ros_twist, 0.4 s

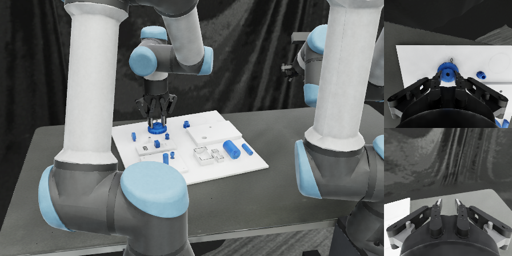R 520 -266 190, 75 -18 -64, -22 -97 1, 34. L 593 171 42, 0 0 -100, 14 -99 -1, 31. Camera -603 313 661, 86 -19 -47, -21 -98 0

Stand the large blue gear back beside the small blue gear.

right_twist: {linear: {x: 0.000, y: 0.000, z: 0.000}, angular: {x: 0.00, y: 0.00, z: 0.00}}
right_gripper: {position: 0.034}
left_twist: {linear: {x: 0.000, y: 0.000, z: 0.025}, angular: {x: 0.00, y: 0.00, z: 0.00}}
left_gripper: {position: 0.000}
